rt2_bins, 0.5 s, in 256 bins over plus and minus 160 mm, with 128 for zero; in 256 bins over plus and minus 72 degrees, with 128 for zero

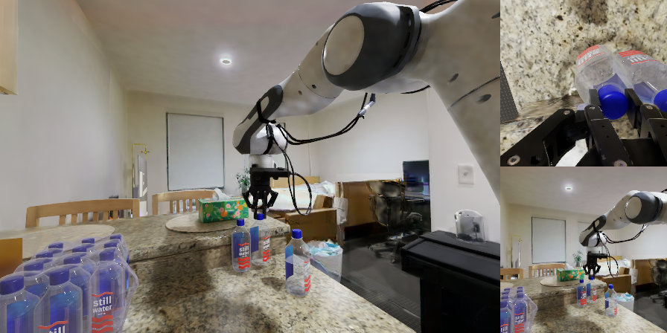R 624 -214 193, 2 1 -100, 49 87 2, 29. Camera 111 327 364, 72 -70 1, -70 -72 -2

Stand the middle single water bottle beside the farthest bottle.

0 43 197 130 128 128 121 254
